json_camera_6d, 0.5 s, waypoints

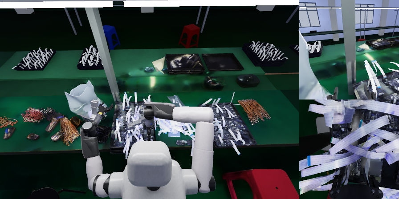R -5 272 1017, 1 76 65, -4 -65 76, 52. L -334 39 1097, 21 -58 79, 97 19 -12, 70. Camera 1077, 0 -63 -78
{"right": {"position": [-0.005, 0.272, 1.017], "rotation": [-0.999, 0.030, -0.024, -0.037, -0.645, 0.763], "gripper": 0.052}, "left": {"position": [-0.334, 0.039, 1.097], "rotation": [0.085, -0.790, -0.608, 0.974, 0.194, -0.116], "gripper": 0.070}}

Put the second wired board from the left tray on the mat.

{"right": {"position": [-0.008, 0.287, 1.036], "rotation": [-0.999, 0.031, -0.022, -0.037, -0.646, 0.762], "gripper": 0.054}, "left": {"position": [-0.334, 0.039, 1.097], "rotation": [0.085, -0.790, -0.608, 0.974, 0.194, -0.116], "gripper": 0.070}}
